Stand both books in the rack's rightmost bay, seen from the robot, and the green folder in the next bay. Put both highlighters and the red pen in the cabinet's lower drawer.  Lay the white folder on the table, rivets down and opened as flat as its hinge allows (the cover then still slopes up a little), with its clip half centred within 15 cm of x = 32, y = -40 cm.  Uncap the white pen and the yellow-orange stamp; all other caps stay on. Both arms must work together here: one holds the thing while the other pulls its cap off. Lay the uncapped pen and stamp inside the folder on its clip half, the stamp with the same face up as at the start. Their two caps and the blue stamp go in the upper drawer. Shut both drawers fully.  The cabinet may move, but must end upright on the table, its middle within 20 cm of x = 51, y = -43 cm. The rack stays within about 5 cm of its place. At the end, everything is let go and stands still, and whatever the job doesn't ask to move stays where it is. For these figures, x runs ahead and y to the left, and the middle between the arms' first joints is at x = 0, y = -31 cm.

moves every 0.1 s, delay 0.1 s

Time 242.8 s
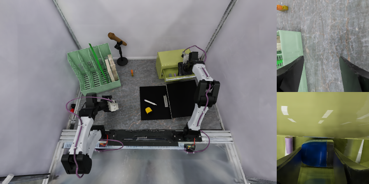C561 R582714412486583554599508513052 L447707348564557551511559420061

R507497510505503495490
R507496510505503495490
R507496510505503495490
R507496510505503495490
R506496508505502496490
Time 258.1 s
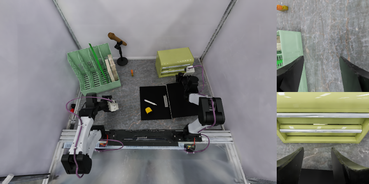C561 R574702404485513598599505514049 L447707348564557551511559420061

R500498501
R500497501
R500496501
R500497501
R500497501
R500497501
R500497501
R500497501
R500497501
R500497501
R500497501
R500497501
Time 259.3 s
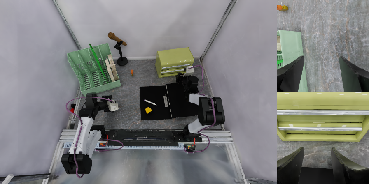C561 R574703403485514598599504514049 L447707348564557551511559420061

R500498501
hold
hold
hold
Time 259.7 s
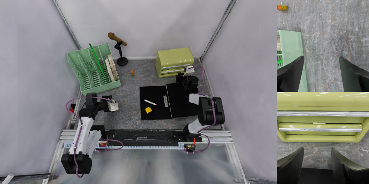C561 R574703404485513598599504514049 L447707348564557551511559420061

hold
hold
hold
hold
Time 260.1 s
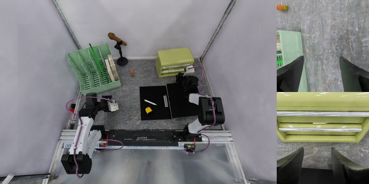C561 R574703404485513598599504514049 L447707348564557551511559420061

done
